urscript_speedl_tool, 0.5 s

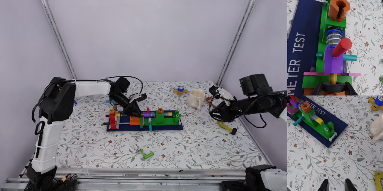R 303 452 418, -44 74 51, 76 0 65, 21. L -34 571 520, 71 68 -17, 2 -26 -96, 29. Camera 660, -1 64 77, 100 2 0

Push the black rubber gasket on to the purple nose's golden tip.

speedl(in_tool([0.000, 0.000, 0.000, 0.00, 0.00, 0.00]), a=5) # right
rq_move(196) # right
speedl(in_tool([0.000, -0.001, -0.001, 0.00, 0.00, 0.00]), a=5) # left
rq_move(255) # left
